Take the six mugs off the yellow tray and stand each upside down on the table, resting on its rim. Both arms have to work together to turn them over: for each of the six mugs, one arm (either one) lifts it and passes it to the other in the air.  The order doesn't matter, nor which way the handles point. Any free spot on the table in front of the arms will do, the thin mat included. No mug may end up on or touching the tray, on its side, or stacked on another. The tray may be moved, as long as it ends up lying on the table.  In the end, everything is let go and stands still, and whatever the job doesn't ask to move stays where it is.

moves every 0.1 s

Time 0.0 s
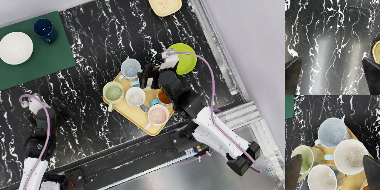C577 R507772334458551575590535526089 L415789296484572568582471550089

R499504498496503495486
R497508495492505490486
R482514490485505484475
R469512489481505482484
R456516485476504479474
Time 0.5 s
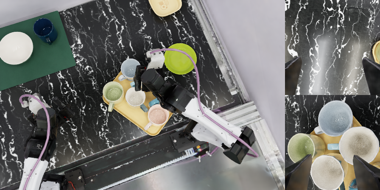C577 R498778329466569564594524524059 L415789296484572568582471550089

R451521481472504476484
R450519478471504474475
R450515476471503474485
R453512477474502477487
R457510476476501480500
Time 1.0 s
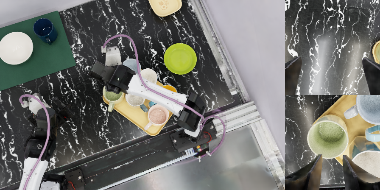C577 R471787323490593536598503521030 L415789296484572568582471550089

R465512482481501485500
R471514487485500489500
R485514493490501492500
R492512497495501495500
R500505498498501497500
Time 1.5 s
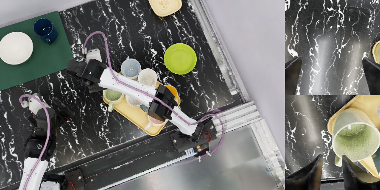C577 R459794321499597522598496522030 L415789296484572568582471550089

R502498498
R502496499
R502496499
R502496499
R502496499
R502496499
R502496499
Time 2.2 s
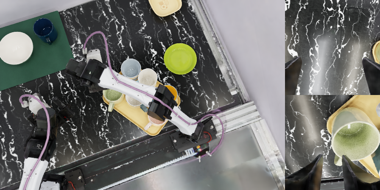C577 R460794321500598522598495521030 L415789296484572568582471550089

R501497500
hold
hold
hold
hold
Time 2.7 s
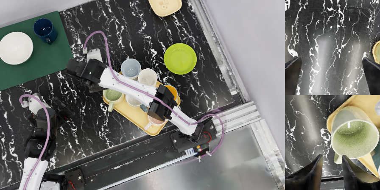C577 R460793321500598522598495521030 L415789296484572568582471550089

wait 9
R494507502501500502500
R488514504502500505500
R488526504502500505500
R490534503502501504500
R492532502502501505500
R492526502503501506500
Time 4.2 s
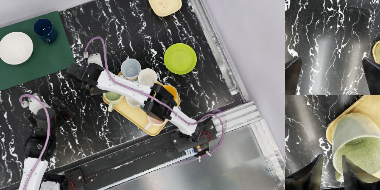C577 R459807320503598521598493521030 L415789296484572568582471550089

R494522502503500506500
R496518502503500506500
R498511501502500505500
R499504501502500504500
R497496502502500505500
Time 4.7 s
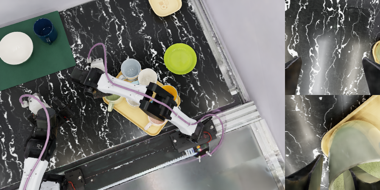C577 R461817319505598520597491521030 L415789296484572568582471550089

R497493502502500505500
R497492502502500505471
R497491502502500505471
R497490502502500505482
R500490501501501504492
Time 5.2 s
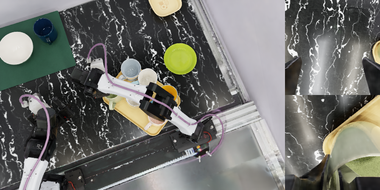C577 R460817319504598520597492521010 L415789296484572568582471550089

R498488500501500504492 L502500500500501499500
R496487500501500504492 L505500500500502498500
R489477499500499510492 L511494505502506492500
R484468500500498516492 L517489510503509487500
R476446501500496527492 L523477520507512478500
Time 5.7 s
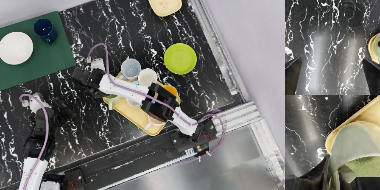C577 R459815319498598520598498521010 L418790296492574567582466547089

R471428501501494535492 L527464531511514472500
R472412507501492543492 L528448545516516466500
R475404513502490547492 L529436553520517462500
R482408517502489549492 L526433556521517460500
R484412518504488549492 L525432555521517460500
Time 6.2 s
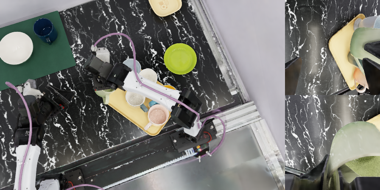C577 R454788322454586520588541525010 L423780310527563573566433533089

R487419515504487550492 L523429553521517461500
R487419512506487551492 L521426553522517462500
R489416509507486553491 L518425552523516463500
R491411508509486554491 L515425550523516464500
R494408507510487555491 L513432543521514467500
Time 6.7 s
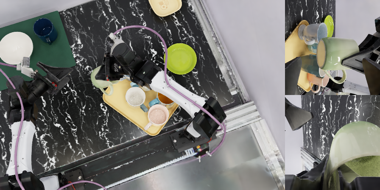C577 R456771327419555518558576529010 L429766331559532575531406515089

R498407506511487555491 L510437536520513470500
R501414504511489551491 L508448525518510476500
R504420502511489548491 L506457518516508480500
R504430500510491541491 L504468510512506485500
R505438499510492535491 L503478505509504489500
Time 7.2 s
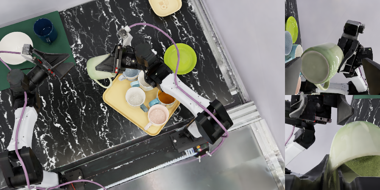C577 R456757332403516516520594529010 L431759341569506572504400504089

R504451499508494526492 L503485501506503494500
R503465500507495519492 L502491499504502497500
R502474500506496513492 L502495499502502499500
R501480501506497510492 L501498499
R500481501506497508492 L502498499
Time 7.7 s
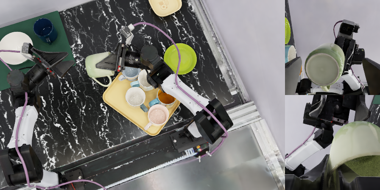C577 R457750332401503514507595529010 L432756341570502572500400503089

R500483502507498507492 L502498499
R500484502507498507492 L502498499
R500484502507498507492 L501498499
R500485502507498506492 L501498499
R500486501506499505492
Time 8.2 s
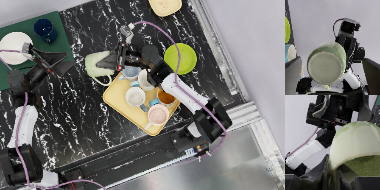C577 R457749332401500513504595531010 L432756341570502571500400502089

R500487500505499505492 L501498500
R500487500505500504492
R500490500503500503492
R499494501
R499497502
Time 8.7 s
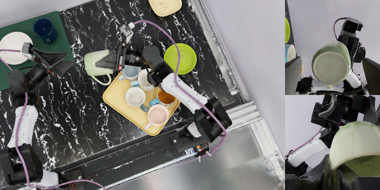C577 R457747332401496512500594534010 L432756341571501571500400501089

R499498502
R499498502
R500497501
R500497501
hold
hold
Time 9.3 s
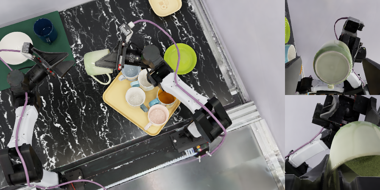C577 R457746332401495512500594535010 L432756341571501571500400501089

hold
R500502500
R500502500
R500502500
R500502500
hold
L505501508498495499500
L511502515496491498500
L522502517496490498500
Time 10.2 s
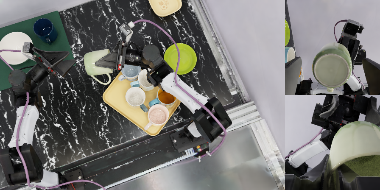C577 R457746332401496512500594534010 L434756342569501573499400502089

L531503516497492499500
L538502506498498500500
L540501498499504500500
L535501484499513500500
L530500473499520500500
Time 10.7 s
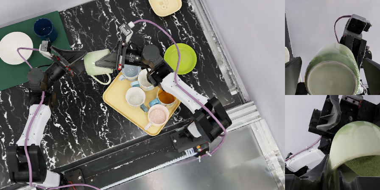C577 R457746332401496512500594534010 L449756342572501569499400503089

L517500477499517500500
L509500483499512500500
L504500490499507500500
L502500494499504499500
L501500496
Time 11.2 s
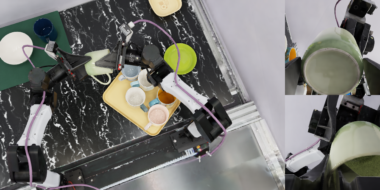C577 R457746332401496512500594534010 L453756337580501560499400503089

L500500498
hold
hold
hold
hold
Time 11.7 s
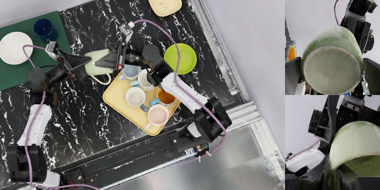C577 R457746332401496512500594534010 L453756337581501559499400504089

hold
hold
R500499499 L499499500500500501460
R500498499501500501492 L499499500500500501460
R500498499 L499500500500500501460
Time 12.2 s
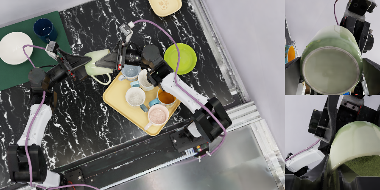C577 R457746332401496512500594534010 L453756337581501559499400504086

R500498499 L499499500500500501460
R500498499 L499499500500500501460
R500498499
R500498499501500501520
R500498499501500500520
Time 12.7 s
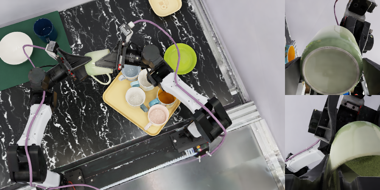C577 R457746332401495512500594534019 L453757337581502559499400505086

R501502498500499499518
R501509497498498496500 L500495500
R509518496497497490500 L501498499501500500490
R518526496496496484500 L501502498499501501490
R532535495496498475500 L499511496494502505490
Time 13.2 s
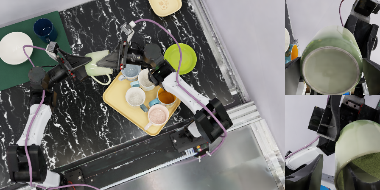C577 R460747332401500511503594535029 L452759337581505558501400508086

R542542492497499469500 L497518494490503509490
R542551485501501462500 L492522493490505518490
R539557480504501458500 L488523492493506525490
R529564472506501455500 L484525495500507533490
R523572469507501452500 L482530498505508537490
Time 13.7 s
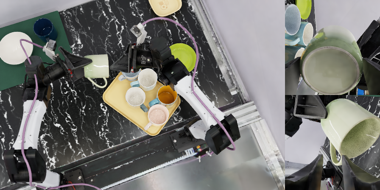C577 R471755330407531518536583543029 L448764337579529554526404513086

R522577465505499450500 L481537502507508540490
R525575464503498449500 L480542504507508541490
R532566468503497449500 L478543503505507542490
R535562471502497448500 L478539503505508542490
R537559473501496448500 L478534502504508543490
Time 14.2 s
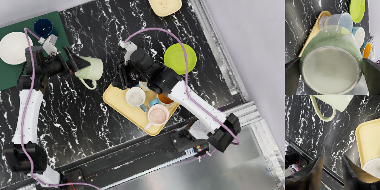C577 R474768320425563520563557552029 L440776340563558552566425504086

R541556474501495447500 L479530503503508542490
R542552477501495449500 L479527503502507542490
R542547479502495451500 L477525504501506542490
R538545481502495455500 L477525506501505541490
R534543483502495458500 L478523508502504540490
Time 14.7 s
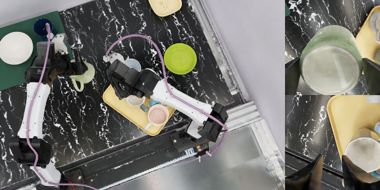C577 R478781313461589521578520560029 L431787341529583548595470495086

R530541486501496464500 L483522509503503536490
R527539488501496468500 L488521509503503532490
R526535490500497473500 L493519509503503526490
R525530490499497477500 L497519508503502521490
R524522491498498481500 L502518505502502515490
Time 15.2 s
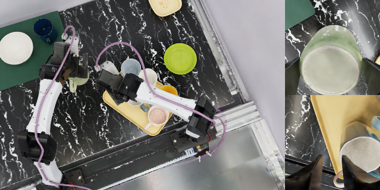C577 R479790311479595523578502563029 L428795342504589546599501488086

R524517491497498484500 L505517503502502510490
R525514491497498485500 L505513502502501506490
R525513491497498485500 L504510502502500504490
R525513491497498485500 L502506504502499503490
R525513491497498485500 L502505505503499503490
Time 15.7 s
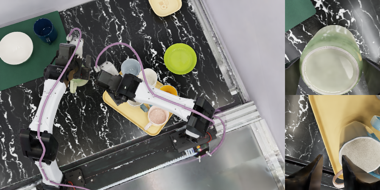C577 R479791311480595523578501563029 L429797342501589545599506486086

R523512491497499486500 L503505504502499502490
R521509492497499489500 L503504504502499502490
R517506494498499492500 L504504503
R513503496499500494500 L503504502
R509503497499500496500 L501503500
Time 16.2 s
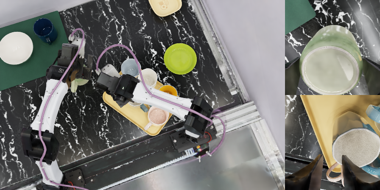C577 R484793310490597521576494564029 L430798343499588547599509485086

R505502498
R502502498
R501502499
hold
hold
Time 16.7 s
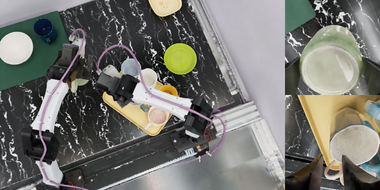C577 R486793309492598520576493564029 L430799343499588547599509486086

hold
hold
R498499500
R498499500
R498499500
R498499500
R498499500
R498499500
R498499500
R498499501
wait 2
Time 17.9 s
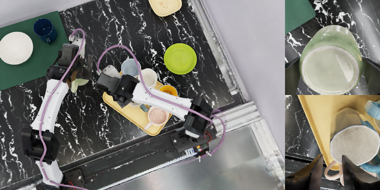C577 R486794309492598520576493564029 L430799343499588547599509486086

hold
L501502500
L501505499
L501507499
L500509499
L500508501
L501506503501500499490
L501506504
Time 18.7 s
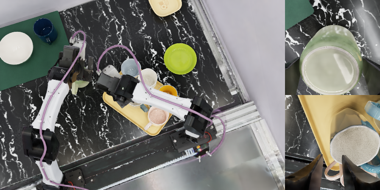C577 R485794309492598520576493564029 L430802341498589545599509486086

L502507504
L502509503
L502511502
L502512502
L502511503500500498490
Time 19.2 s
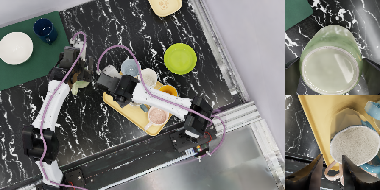C577 R485794309492598520576493564029 L430805341499589545599509486086

L502511503
L502512503
L502514503
L502516502
L502516502
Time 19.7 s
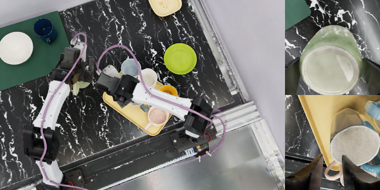C577 R485794309492598520576493564029 L430806341499589546599508486086

L502515502
L502515502
L502515503
L502515503
L502514502
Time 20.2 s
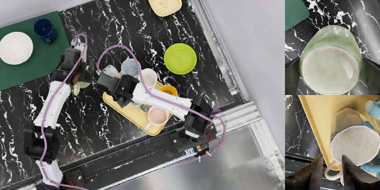C577 R485794309492598520576493564029 L430809342500588547599508486086

L501514501
L501514499
L501514498
L501514498
L501514498
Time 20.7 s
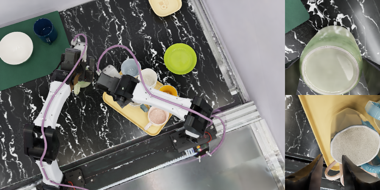C577 R485794309492598520576493564029 L431809343500588548599508486086

L500500500500500500490
L500500500
hold
hold
R495506501501500503500 L500500500500500500514
